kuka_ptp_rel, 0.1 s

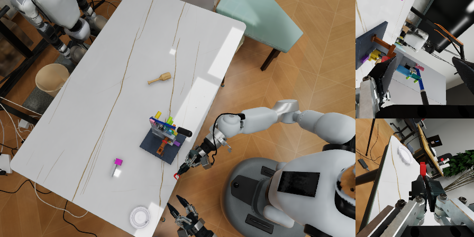R joints -42 63 -3 109 -20 6 -38, 477 132 107, 39 90 -18, 55 -7 83, 7. L joints 96 -52 -50 -133 -166 2 -16, 455 239 159, 92 -39 -4, 24 46 85, 85. Camera 450 205 1100, 13 -28 -95, -91 -41 0

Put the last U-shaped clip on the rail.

R: PTP_REL {A1 3.23, A2 0.58, A3 -3.04, A4 0.86, A5 -6.82, A6 -1.24, A7 -1.05}
R: GRIP(0.0)
L: GRIP(84.2)
